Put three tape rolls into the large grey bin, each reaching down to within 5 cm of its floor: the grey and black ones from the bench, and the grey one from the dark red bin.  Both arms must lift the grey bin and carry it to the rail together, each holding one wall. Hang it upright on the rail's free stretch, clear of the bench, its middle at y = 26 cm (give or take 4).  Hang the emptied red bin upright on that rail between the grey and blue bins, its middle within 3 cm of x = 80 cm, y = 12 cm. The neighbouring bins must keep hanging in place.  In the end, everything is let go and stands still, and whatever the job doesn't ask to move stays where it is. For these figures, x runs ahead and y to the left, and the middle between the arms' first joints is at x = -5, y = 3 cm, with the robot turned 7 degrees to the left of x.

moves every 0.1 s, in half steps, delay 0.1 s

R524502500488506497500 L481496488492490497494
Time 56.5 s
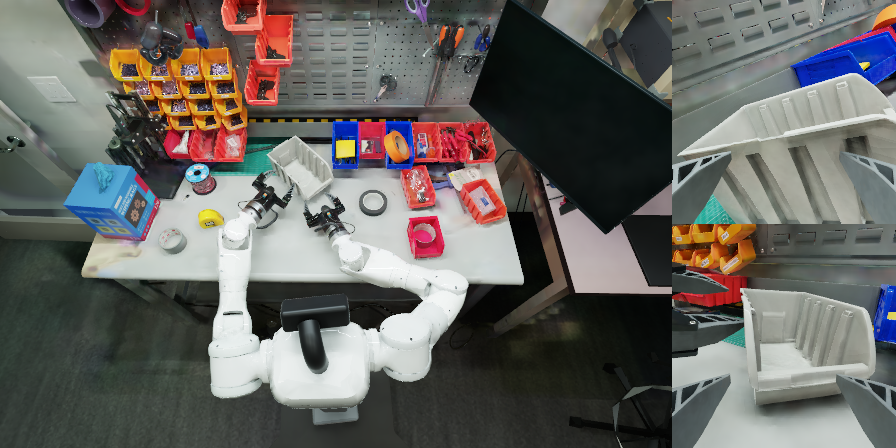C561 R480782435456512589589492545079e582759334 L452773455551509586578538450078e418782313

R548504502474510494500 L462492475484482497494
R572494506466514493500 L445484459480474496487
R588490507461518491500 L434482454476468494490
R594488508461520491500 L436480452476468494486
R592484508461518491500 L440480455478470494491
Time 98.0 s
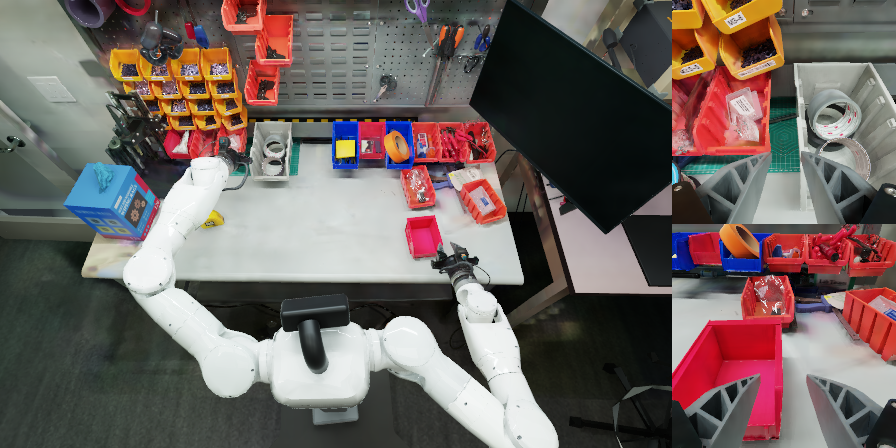C561 R592779383493541591600500508034e595719243 L414747462505560580600500493021e391700326

R489542535500496500500
R489540533
R494524522500498500466
R493508507500498502466
R498500502500500500480
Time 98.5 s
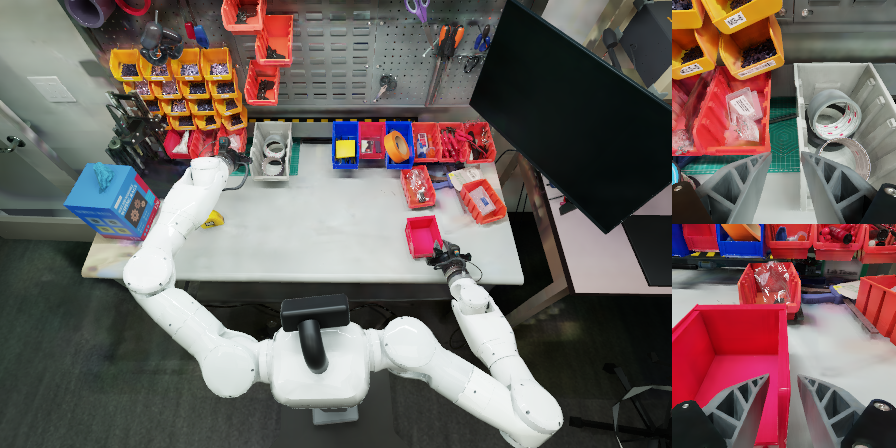C561 R590787390491541591600500510012e601722252 L414747462505560580600500493021e391700326

hold
hold
hold
R500472500
R500444500
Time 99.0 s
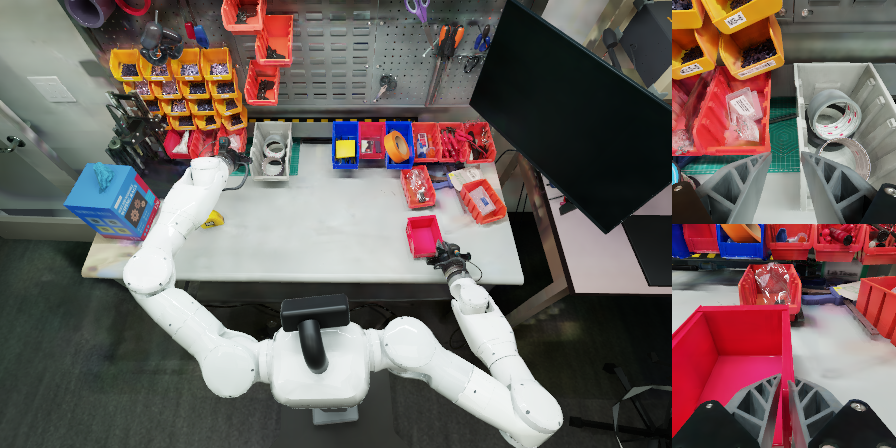C561 R590787390491541591600500510003e601722251 L414747462505560580600500493021e391700326

R500422502
R500420502
R500420502
R500418504
R498446504e495490492
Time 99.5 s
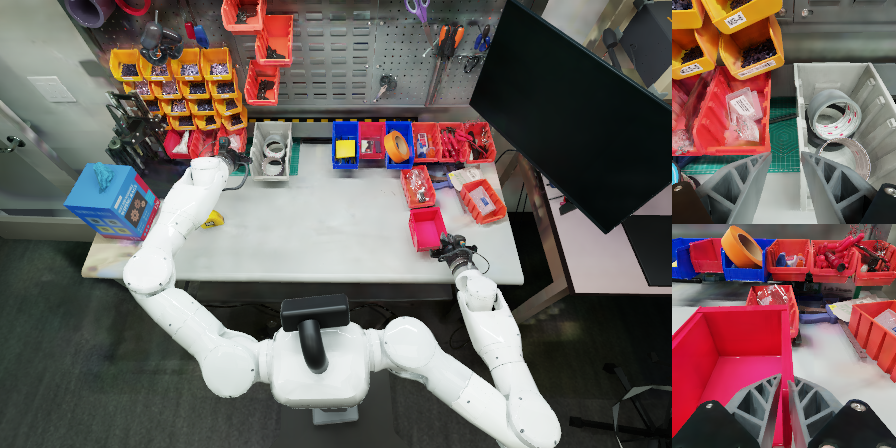C561 R591769390491542590600500509003e598721247 L414747462505560580600500493021e391700326

R498474504e498490498
R498496500
R498496500
R498496502
R498496502
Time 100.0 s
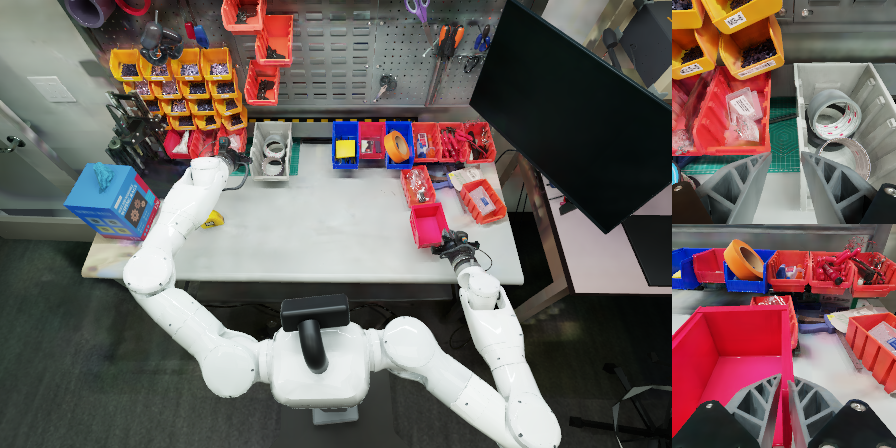C561 R591767390492541591600499510003e598720246 L414747462505560580600500493021e391700326

hold
hold
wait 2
R474496522
R450492546
R414486571
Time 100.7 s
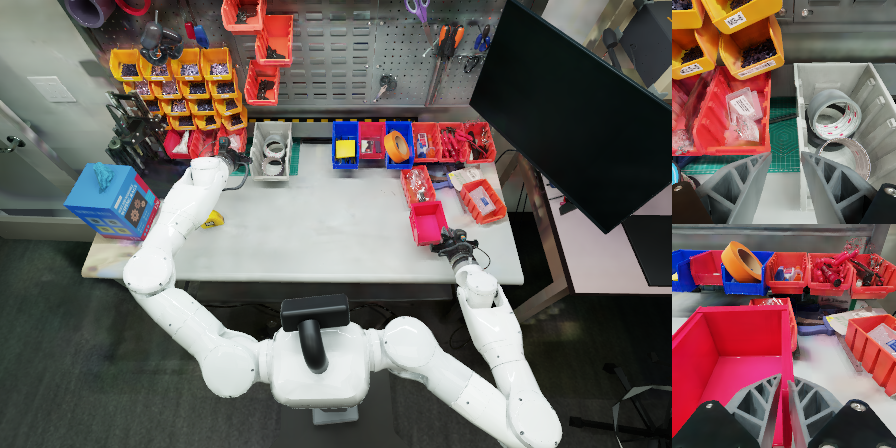C561 R589766393493541591600500508003e600721250 L414747462505560580600500493021e391700326

R401484584500498500498
R385478583
R379474576502496500498
R374468566
R371464555
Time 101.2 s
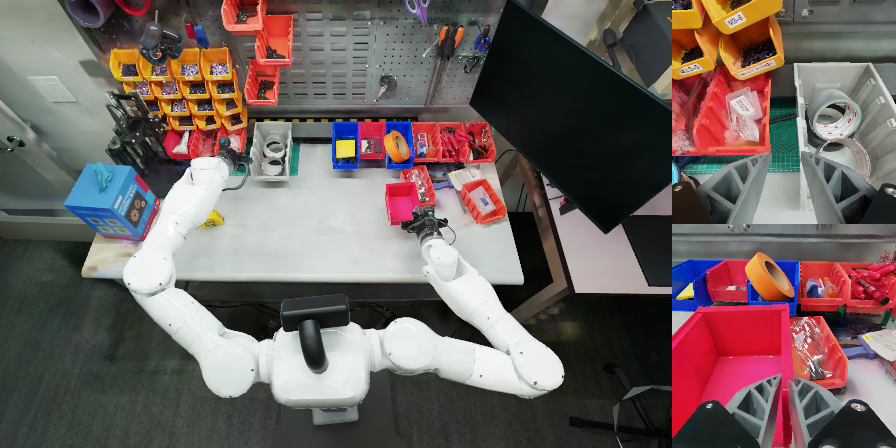C561 R566762411495542591600500505003e610723278 L414747462505560580600500493021e391700326

R368456543500496500498
R368450537
R367448533502494498498
R367452529502494498498
R367466529502498500498
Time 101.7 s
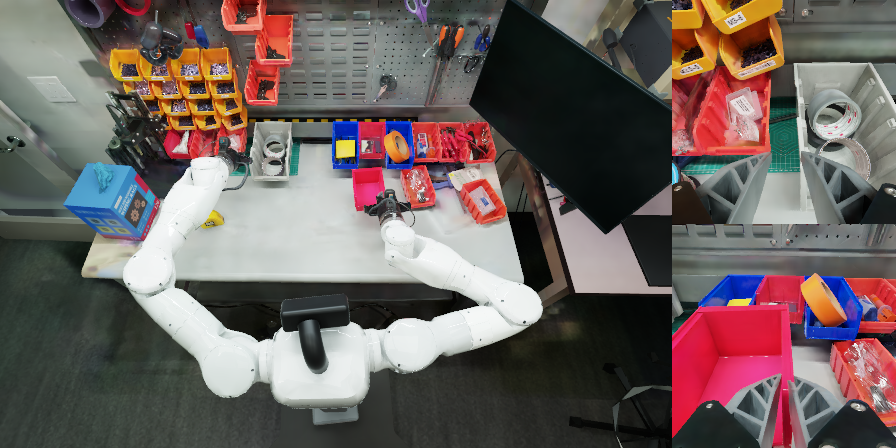C561 R537753420495543590600500505003e606721313 L414747462505560580600500493021e391700326

R367476531
R367498533502500498498
R371508535502502498498
R374530538498502498498
R382540540498504500498
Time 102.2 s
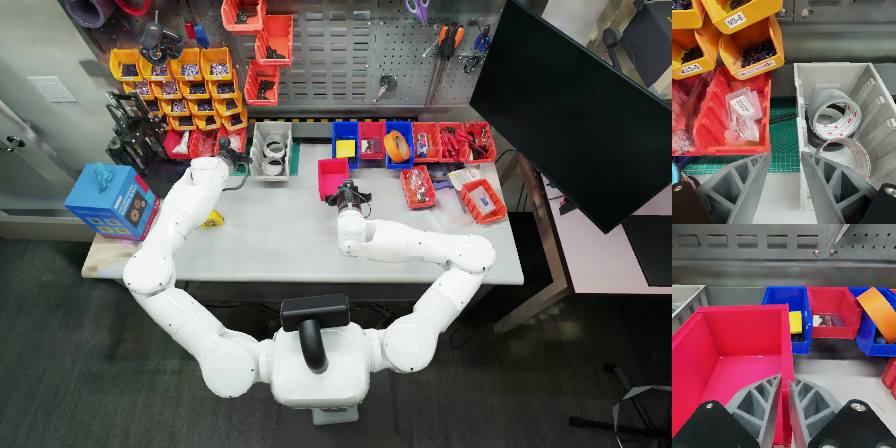C561 R507751428498542591600500502003e585718344 L414747462505560580600500493021e391700326

R401540552500504500498
R419536561500504498498
R446528576
R457520583500504500498e432496522
R480512595e445492515
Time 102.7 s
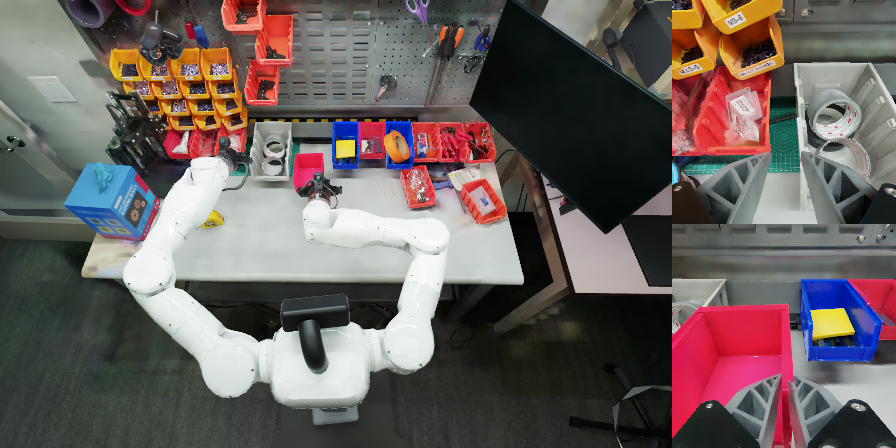C561 R487760443501543590600501499003e562721357 L414747462505560580600500493021e391700326

R492500602
R505496609
R509496609
R509500605
R509500603
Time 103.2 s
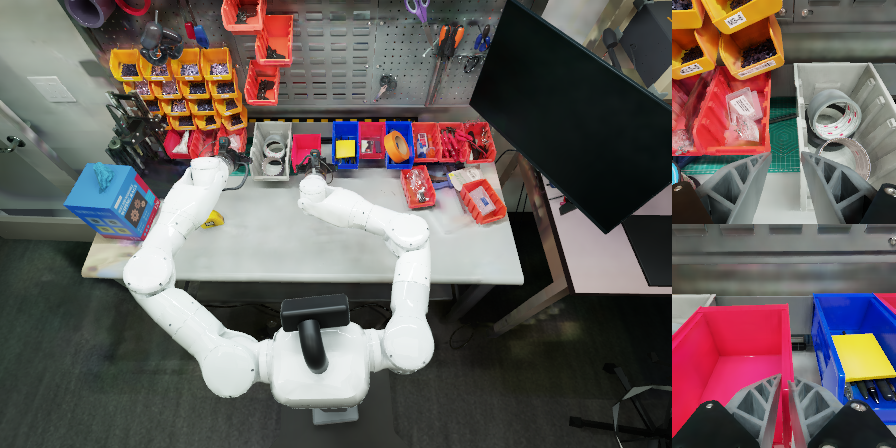C561 R484760469501542591600501499003e549721359 L414747462505560580600500493021e391700326

R507500585
R508500567
R504500548
R505500537
R504500518
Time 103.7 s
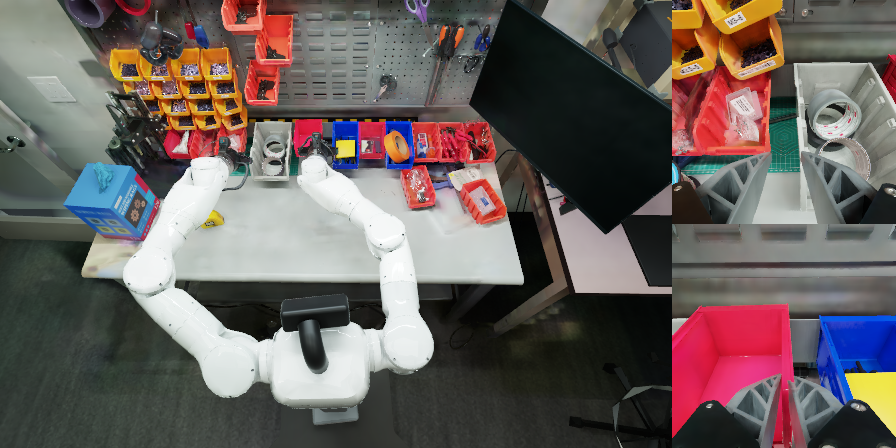C561 R485760486501542591600501498003e535722360 L414747462505560580600500493021e391700326

R503500506
hold
hold
R504500502
R504500502
hold
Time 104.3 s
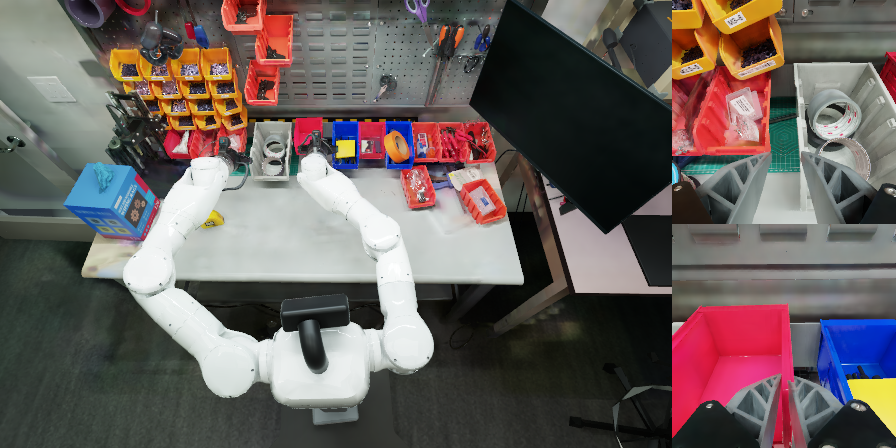C561 R486760488502542591600501498003e532722360 L414747462505560580600500493021e391700326

hold
hold
R501500506
R501500510
R501500512
R499500510
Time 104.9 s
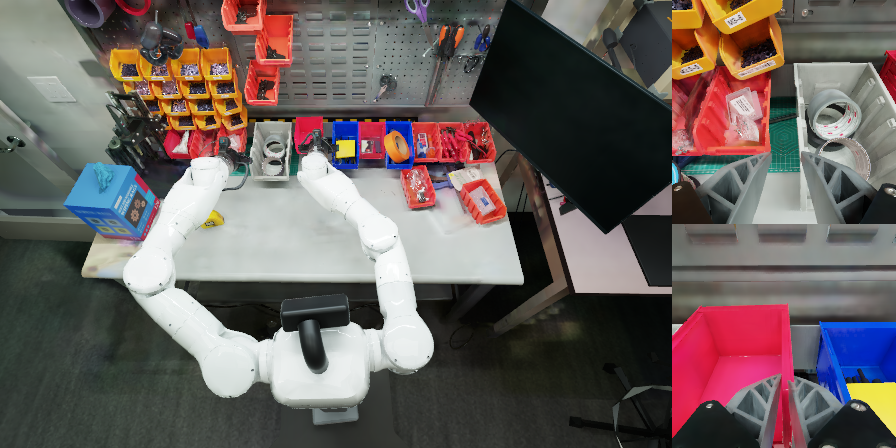C561 R486760490502542591600500498003e530722359 L414747462505560580600500493021e391700326

R501500510
R501500510
R501500510
R500500500
R500500500500500500498
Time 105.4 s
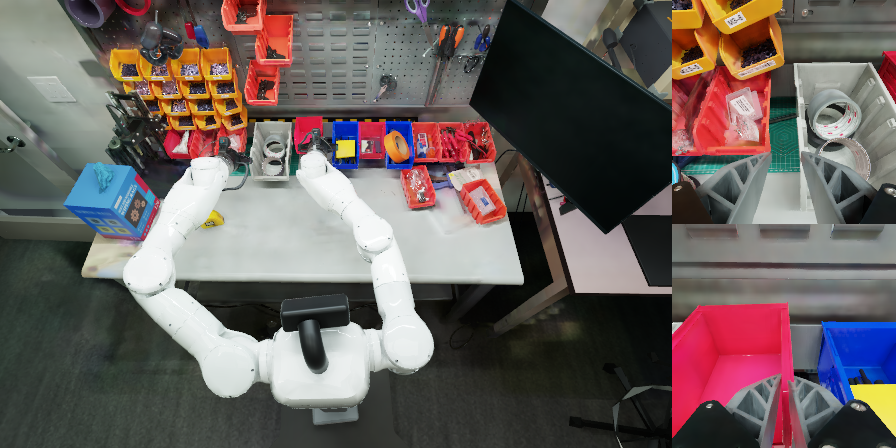C561 R485761490502543590600499498003e527723359 L414747462505560580600500493021e391700326

hold
hold
R496508498
R496516496
R498518496
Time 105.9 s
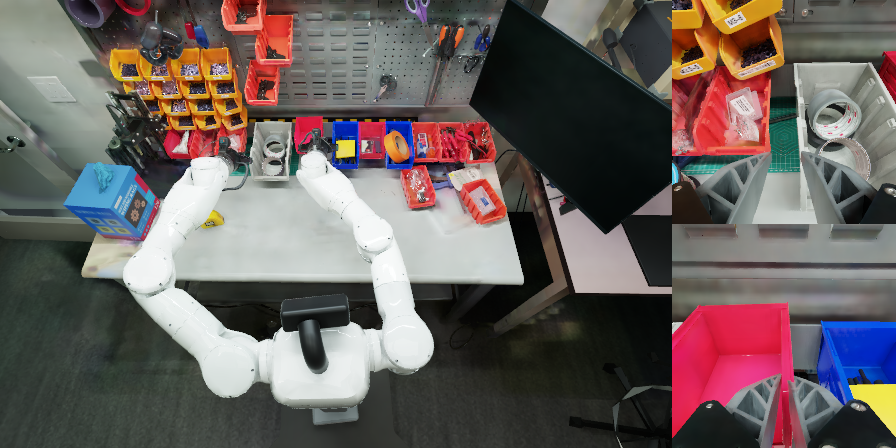C561 R485762490502543590600499498003e527723359 L414747462505560580600500493021e391700326

R502516498
R504514500
R504514500
R502512502
R502510502
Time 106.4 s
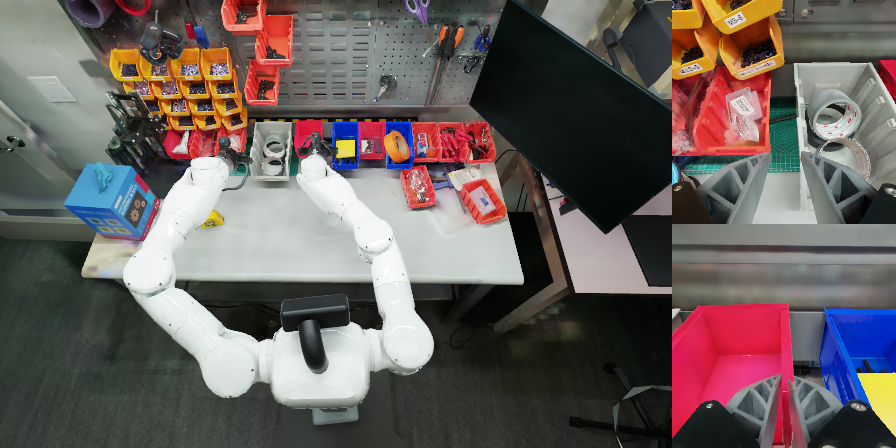C561 R485765489502543590600499498003e527725359 L414747462505560580600500493021e391700326

R502506500
R502504500
hold
hold
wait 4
R502502500500500500514
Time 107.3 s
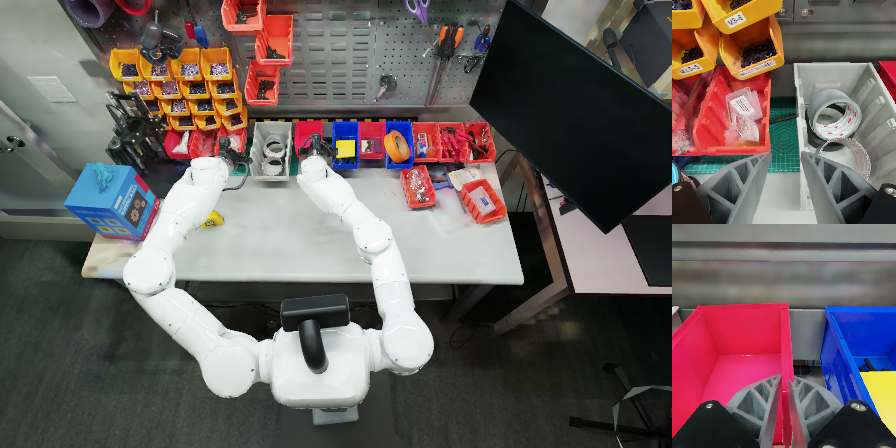C561 R485766490502543590600499498003e527725359 L414747462505560580600500493021e391700326

R502502500500500500514
R500500500500500500511
R496498500
R496498500
hold
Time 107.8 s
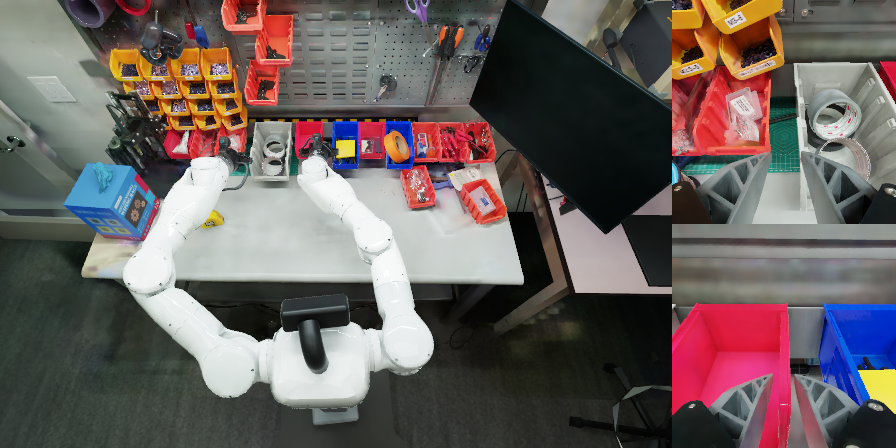C561 R486767490502543590600499498016e528725359 L414747462505560580600500493021e391700326

hold
R500490482
R499482466
R498470448
R499462436
R497454417
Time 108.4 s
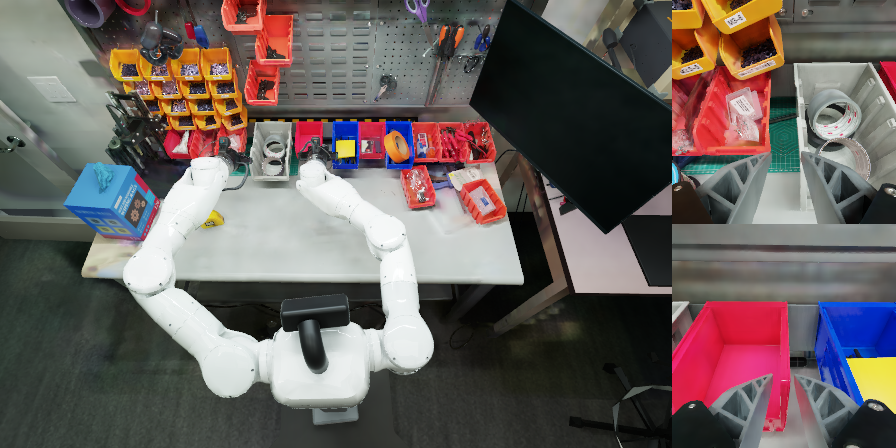C561 R485764481503543590600499497016e537723360 L414747462505560580600500493021e391700326

R498448405
R497456419
R497464440
R501480470
R499490490
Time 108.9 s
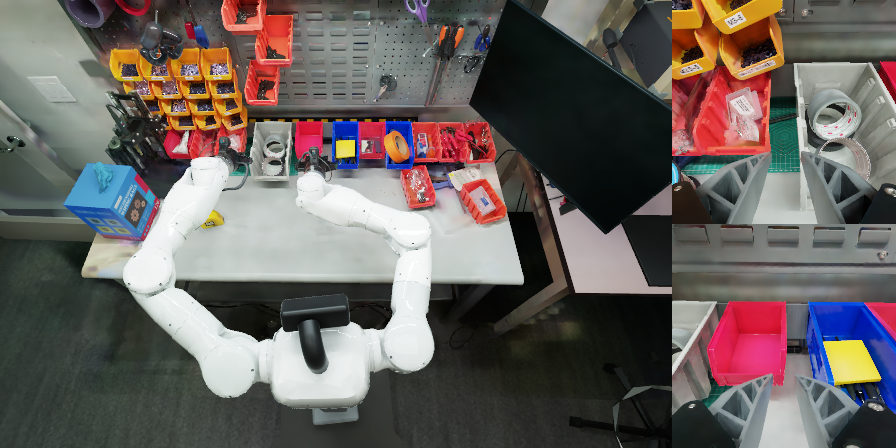C561 R485754463502543590600499498016e551718359 L414747462505560580600500493021e391700326

hold
hold
hold
hold
hold
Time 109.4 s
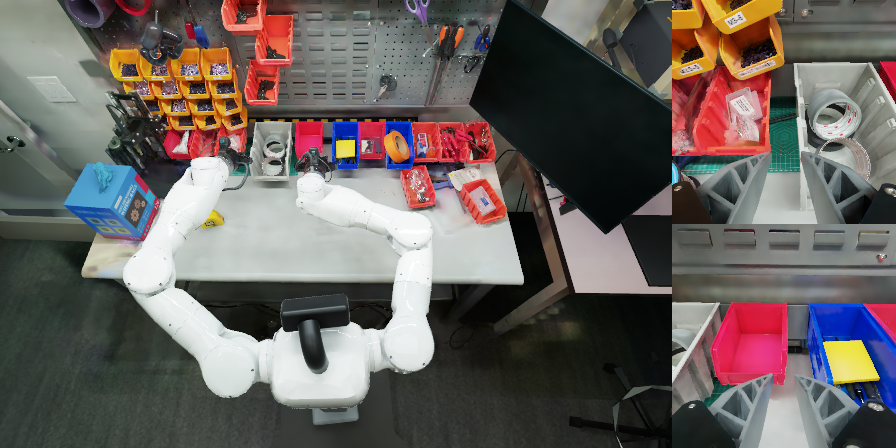C561 R485754462502543590600499498016e551717359 L414747462505560580600500493021e391700326

hold
hold
hold
hold
hold
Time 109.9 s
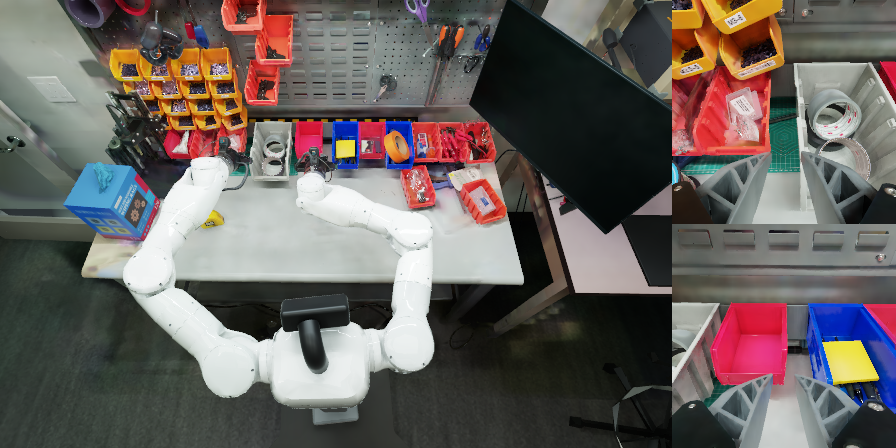C561 R485754462502543590600499498016e551717359 L414747462505560580600500493021e391700326

hold
hold
hold
hold
hold
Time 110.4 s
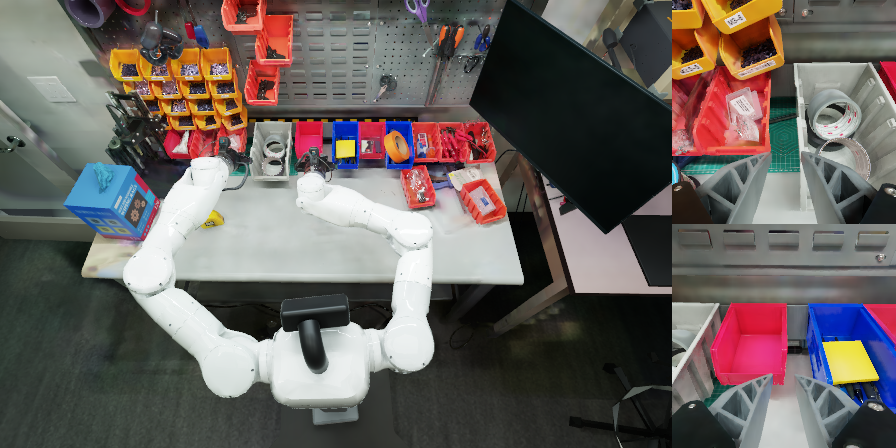C561 R485754462502543590600499498016e551717359 L414747462505560580600500493021e391700326

done
